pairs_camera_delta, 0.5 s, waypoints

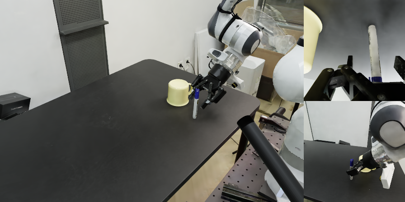R 171 5 1007, -62 78 8, 50 47 -73, 70. Camera 624, 0 -84 -54

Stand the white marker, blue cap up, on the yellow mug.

position x=-3 y=+9 z=+0 rotation rx=+0.5 ry=+0.9 rz=-0.2 grip=-54
